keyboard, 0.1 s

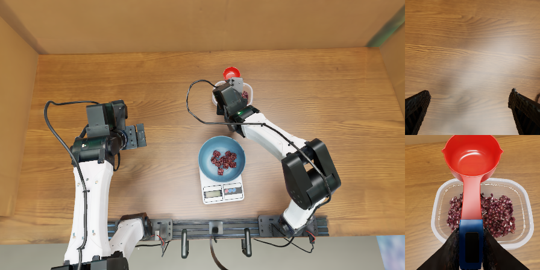R 95 790 426, 5 71 70, 100 0 -7, 20. L -248 698 252, -5 88 46, 99 -1 12, 90. Camera 903, -1 94 34, 100 1 0

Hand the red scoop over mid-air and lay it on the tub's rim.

R> x7
